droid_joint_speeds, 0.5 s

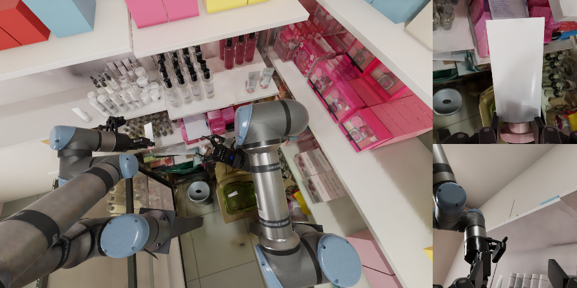R joints 104 -22 102 -327 -41 41, 341 128 36, 7 79 60, 93 -27 26, 72. L joints 100 -100 148 -153 -118 -4, 345 371 -7, 32 -43 -84, 8 -88 48, 37. Camera 76 2 650, 41 9 -91, 9 -99 -6

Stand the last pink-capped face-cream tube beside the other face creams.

[0.00, 0.00, 0.00, 0.00, 0.00, 0.00, 0.17, -0.31, -0.09, -0.08, 0.18, 0.03, 0.96, 1.00]
